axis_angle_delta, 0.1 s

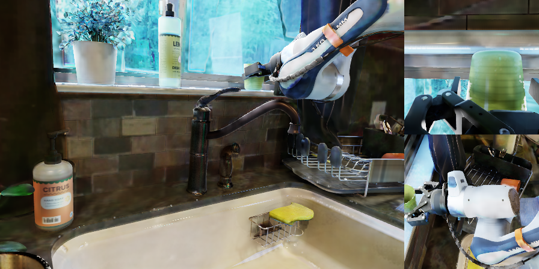R 820 -74 318, 95 -8 -31, 9 100 0, 89. Camera 124 583 296, 82 -54 -19, -54 -84 6

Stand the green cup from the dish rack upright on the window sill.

position: -4.5 0.4 1.2; rotation: 0.16 0.99 0.00 1.4; gripper: 8.9
